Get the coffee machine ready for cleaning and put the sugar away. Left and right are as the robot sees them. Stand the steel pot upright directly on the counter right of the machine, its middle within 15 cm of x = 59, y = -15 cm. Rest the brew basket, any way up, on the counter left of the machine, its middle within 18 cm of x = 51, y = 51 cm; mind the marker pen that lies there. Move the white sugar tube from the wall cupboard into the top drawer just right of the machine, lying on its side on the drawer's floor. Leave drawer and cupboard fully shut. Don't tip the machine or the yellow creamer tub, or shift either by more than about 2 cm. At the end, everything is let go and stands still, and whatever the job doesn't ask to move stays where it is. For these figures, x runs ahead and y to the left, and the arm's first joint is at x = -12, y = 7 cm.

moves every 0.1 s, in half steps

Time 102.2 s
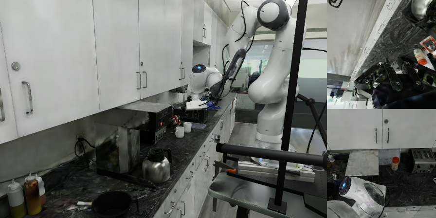C512 R545583568498584554401504490029e617450489

R506556446517466472500e477502525
R493564448516464476500e468504548
R472574450516464482500
R457586451514462486500
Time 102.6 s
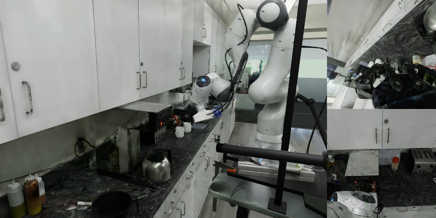C512 R549591561499577564405519475029e614451492

R440594455511464494500
R427598461509464499500
R412600467508464507500
R404602471506464511500
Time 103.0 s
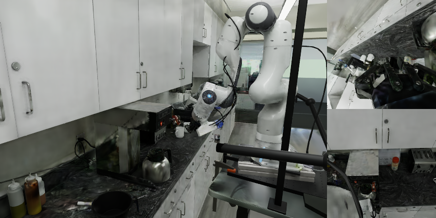C512 R544602557487570570411524460029e606454505

R403606473503466514500
R405608473501468513500
R425586479498478510500
R433582484497482507500
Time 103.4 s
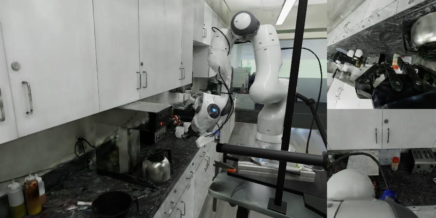C512 R536613555472566570417520448029e596461521

R439574491498484506500
R442568494500484506500
R451558494499488504500
R457554494499490504500
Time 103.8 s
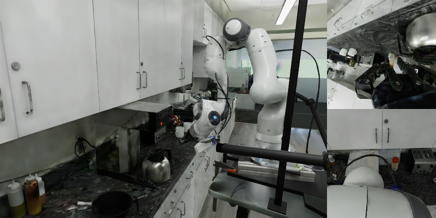C512 R531619555465563569420518443029e591467529

R461548495497492501500
R462544498497492501500
R466542499497494501500e480546546
R468540500497494501500e482544547
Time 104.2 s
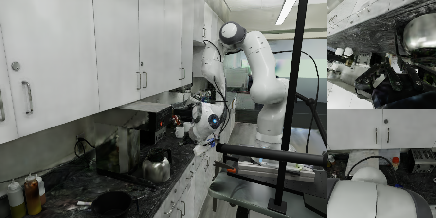C512 R528623556461562568422517440029e589471533

R470540499
R474540500497496501500
R477534499
R481530499
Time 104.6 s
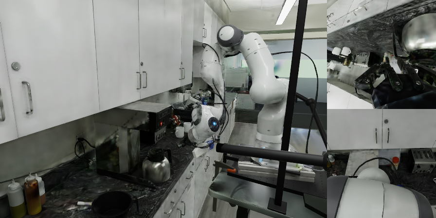C512 R526625556459561568423516439029e587474536

R485526500e496528533
R487522501e497524529
R487520501
R488518497
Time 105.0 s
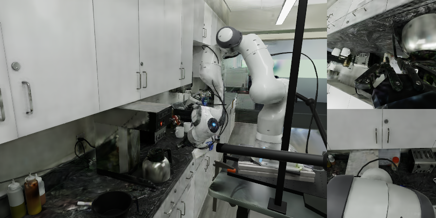C512 R525627556459562567422515439029e587476538

R489514496
R493508495
R497502497
hold
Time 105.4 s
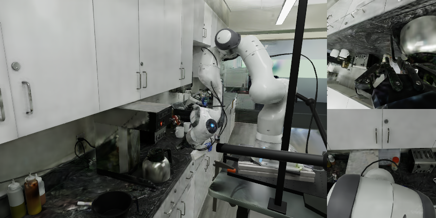C512 R524629555460563566423515438029e587478540

R502496501
R502494501
R502494501
R502496501
R502496501
R504496501
R504496501
R504496501
R502496501
R502496501
R502496501
R502496501
R502496501
R504496500
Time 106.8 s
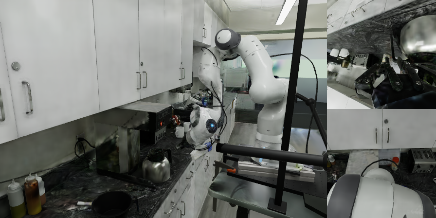C512 R523628556459563567423516438029e587478540

R503498499
hold
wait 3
R482520512501496503500
R464540525502492505500
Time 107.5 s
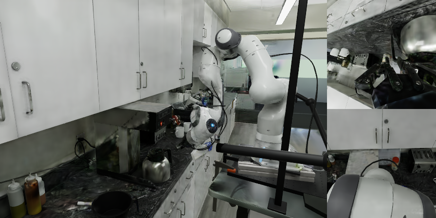C512 R523628556459562567424516438029e587478540

R452558541502490505500
R443578553500494504500
R454574540
R456578536
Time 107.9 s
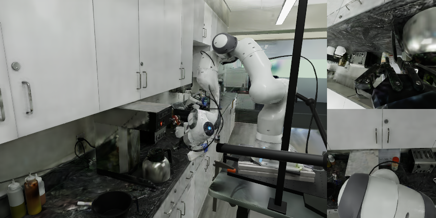C512 R518632563456560567424515436029e585483544

R460574531
R460570531
R467560524
R470556522497496497500
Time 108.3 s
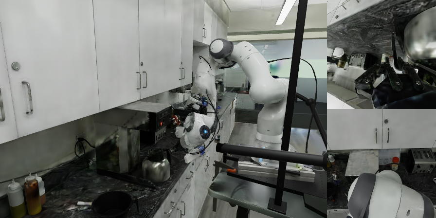C512 R515638567456560567424515437029e583489548

R470552521497494497500
R473548519499494497500
R477546515
R483546510
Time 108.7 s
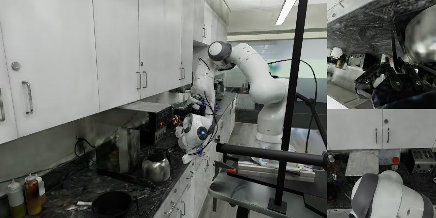C512 R512640570456559567424515437029e583492549

R483546510497496497500
R483546510497496497500
R483546510497496497500
R484542507497496497500
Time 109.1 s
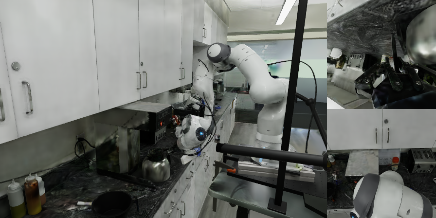C512 R511641572456560567424515437029e582494550

R488540504497494497500
R491536501497494497500
R492534499497494497500
R494532498
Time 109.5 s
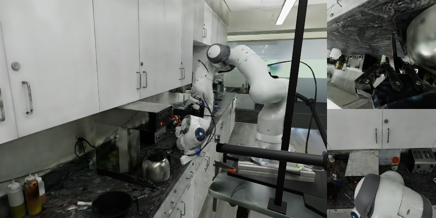C512 R510642573456560567424515436029e582495551

R493532497
R494528498
R496522499
R496512499
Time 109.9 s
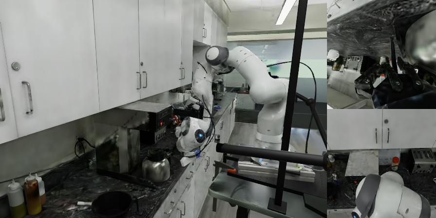C512 R510646572455561565426515435029e581498551

R498504499
hold
R500494500
R502492501
R502494501
R502494501
R502494501
R502494501
R502494501
R502494501
R502494501
R503494499
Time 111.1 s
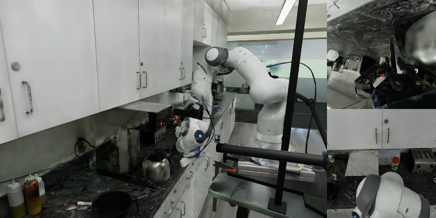C512 R509647573455561565426515435029e581498552

R503494499
R503496497
R503498497
R503500497
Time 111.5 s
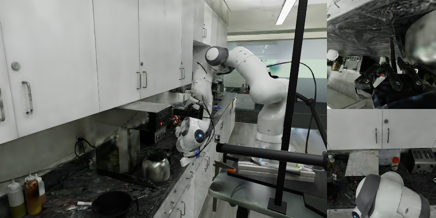C512 R509646572455561565426515434029e581498551

hold
hold
hold
hold
hold
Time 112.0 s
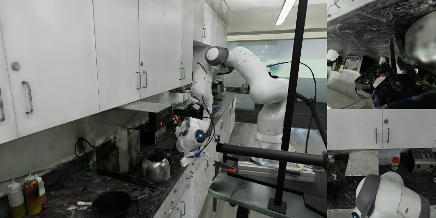C512 R509646572455561565426515434029e581498551

R499498502501502503471
R499498502501502503471
R499498502501502503474
R499498502501502503483
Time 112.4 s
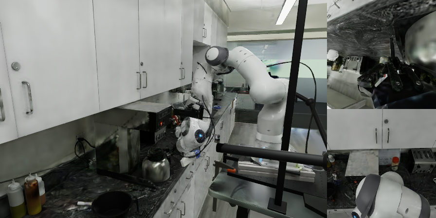C512 R509646572455561565426515434014e581498551

R499498502499502502486
R499498502499502502486
R499500502499502502486
hold
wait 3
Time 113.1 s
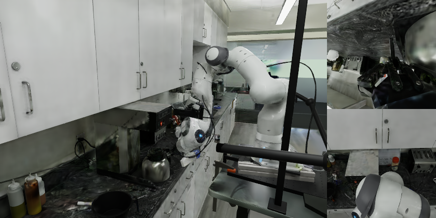C512 R510646572455561565426515435014e581498551

R502480501
R503462499
R505444498
R505426498
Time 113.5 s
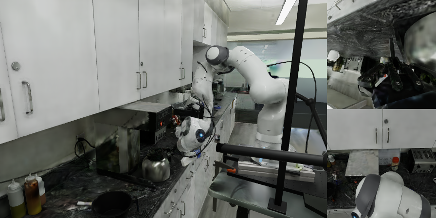C512 R511645572455561565425514435013e581496551

R510412497
R510402495
R515400495
R517400496
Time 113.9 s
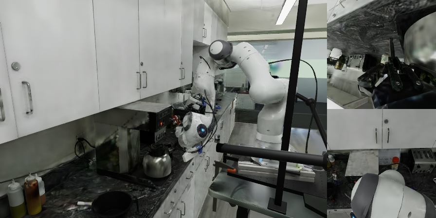C512 R513638571456562565425514435013e585489549

R531414521502504501490
R543426545502512501490
R548442568502518501490
R551454583499520502490
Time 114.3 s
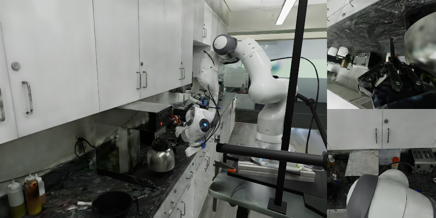C512 R520632577460561568422516440013e589483547

R548462586499522502490
R544468590499522502490
R538472590500522504490
R529474591500522504490
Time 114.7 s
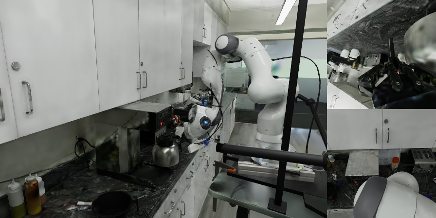C512 R529631589468561572416517449013e594482549

R523476595499522504490
R517478599499524504490
R513482602499522504490
R510488605499522504490
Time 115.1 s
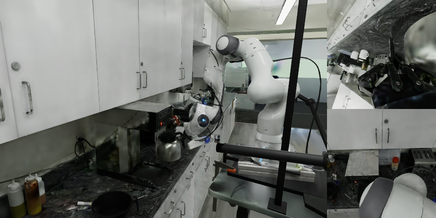C512 R536630602476560576410516459013e596483551

R508496604499522504490
R506502605497524501490
R505514603497522501490
R503524602497522501490e508550540
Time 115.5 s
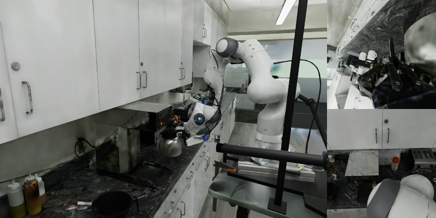C512 R540631616485560579406515471013e598486554

R497546585497516501490
R493562568496512500490
R488554547496506499490
R484548530
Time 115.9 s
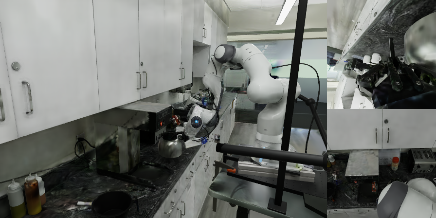C512 R542639624491561579404515477013e598494560

R480536522
R479528522
R479524522
R479522522
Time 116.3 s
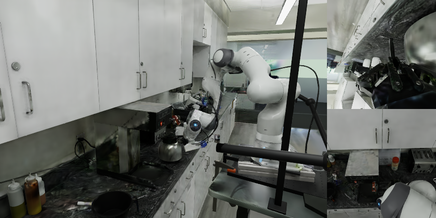C512 R542646624492563578403514478013e597499562

R479520522
R479514522504496500490
R477510521506496500490
R477506521506494500490
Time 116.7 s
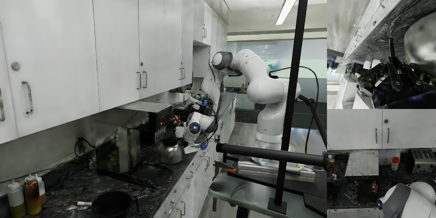C512 R543650624493563577403514479013e597503564

R475506520506494500490
R476504518506494500490
R476504518504494500490
R479506515504494500490
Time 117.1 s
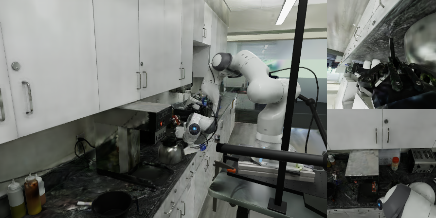C512 R542651624493562578403514479013e596505564

R480506513504494500490
R482504512504494500490
R482504512504494500490
R482504512504494500490
R482504512504494500490
R482504512
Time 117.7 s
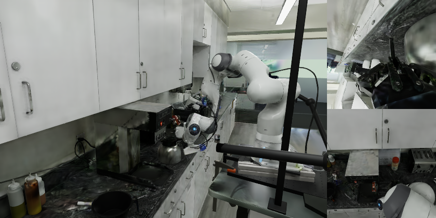C512 R541651625492562578404515478013e596505564

R485504511
R488504508
R494504504
R497504501
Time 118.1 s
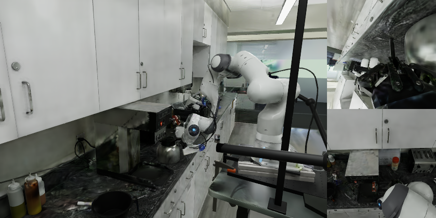C512 R539651626490560579404515477013e595506564

R501504498
R503504497
R503504497
R503504497
R503504497497502501515
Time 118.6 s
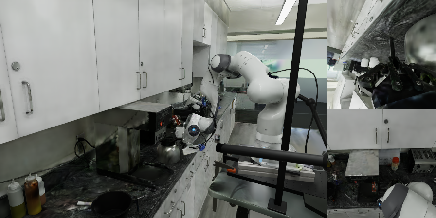C512 R539651627490560579404515477013e595506564

R503504497497502501515
R503504497497502501515
R505506493497500497506
R506508491
